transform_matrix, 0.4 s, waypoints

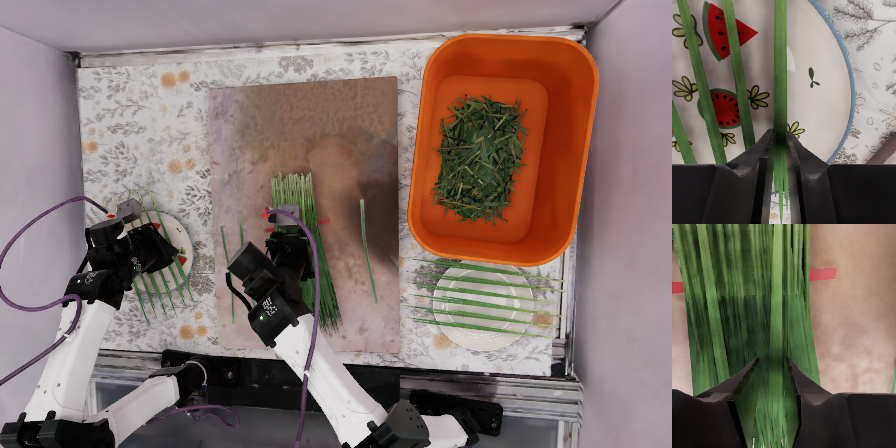R 333 60 68, 40 5 -91, 15 -99 1, 21. L 294 385 28, 24 14 -96, 46 -89 -2, 6. Camera 477 -119 872, -10 14 -99, 9 -98 -15
right matrix: 0.903 0.152 0.402 0.333 0.143 -0.988 0.052 0.060 0.405 0.010 -0.914 0.068; gripper: 0.021
left matrix: 0.856 0.459 0.239 0.294 0.436 -0.888 0.143 0.385 0.278 -0.018 -0.960 0.028; gripper: 0.006

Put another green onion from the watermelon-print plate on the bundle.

right matrix: 0.899 0.144 0.413 0.335 0.132 -0.990 0.056 0.058 0.417 0.004 -0.909 0.079; gripper: 0.022
left matrix: 0.849 0.459 0.261 0.295 0.434 -0.888 0.151 0.386 0.301 -0.015 -0.953 0.039; gripper: 0.005
